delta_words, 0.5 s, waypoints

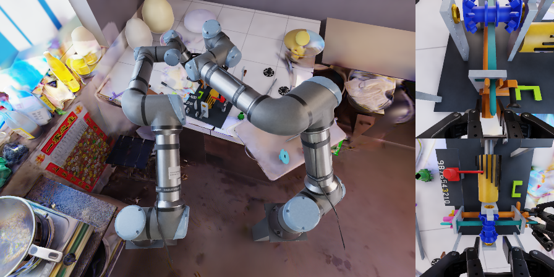R 35 872 854, 11 97 23, -91 0 42, 40. L -64 1019 926, 45 88 -15, -42 6 -91, 28. Camera 1068, -2 89 47, 100 2 0

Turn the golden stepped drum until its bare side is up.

R right 0 open 1 L left 28 up 45 away 6 ccw 1 tipleft 1 close 1
